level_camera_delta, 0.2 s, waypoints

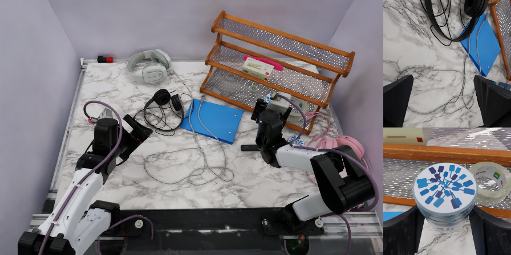R 291 819 551, 32 16 93, 94 1 -33, 60. L -180 822 429, 23 60 77, 68 -66 31, 89. Camera 961, 0 87 50, 100 0 0

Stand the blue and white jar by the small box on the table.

R497532502503503501485 L500500500
